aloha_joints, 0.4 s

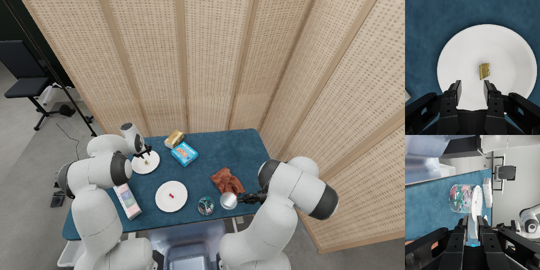R joints -19 18 -24 -144 48 91 55, 287 -295 127, 0 95 -33, 2 33 95, 12. L joints 13 29 -5 -112 -5 144 118, 627 325 89, 7 -9 -99, -49 86 -11, 34. Camera -57 -39 1108, 65 -4 -76, -2 -100 3
[0.226, 0.511, -0.090, -1.957, -0.093, 2.516, 2.063, 0.40, -0.324, 0.322, -0.427, -2.513, 0.831, 1.585, 0.964, 0.14]

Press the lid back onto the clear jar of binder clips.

[0.159, 0.316, -0.092, -2.190, -0.079, 2.534, 1.959, 0.40, -0.237, 0.164, -0.367, -2.707, 0.970, 1.741, 0.999, 0.00]
